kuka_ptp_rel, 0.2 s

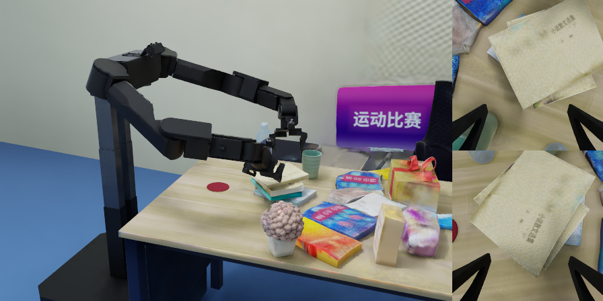R joints -65 21 72 -47 -53 55 35, 565 -70 116, 10 60 -79, 99 -17 -1, 99. L joints 70 -25 -74 46 64 -49 -53, 596 132 147, 14 -42 -90, -94 -34 1, 100. Camera 977 -1674 820, -31 88 -34, 94 34 0

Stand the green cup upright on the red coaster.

R: PTP_REL {A1 0.02, A2 -0.01, A3 -0.01, A4 -0.06, A5 -0.08, A6 -0.08, A7 0.13}
R: GRIP(99.9)
L: PTP_REL {A1 -0.34, A2 -1.99, A3 1.77, A4 1.64, A5 1.53, A6 3.42, A7 0.23}
L: GRIP(100.0)
